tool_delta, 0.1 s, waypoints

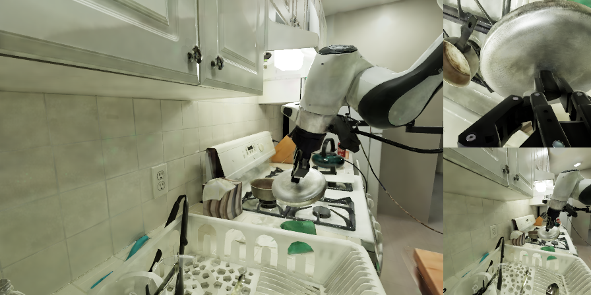R 210 189 603, -7 90 42, -27 39 -88, 22. Camera 401, 0 17 99, 100 2 0

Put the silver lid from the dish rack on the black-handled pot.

R486446541499500521478
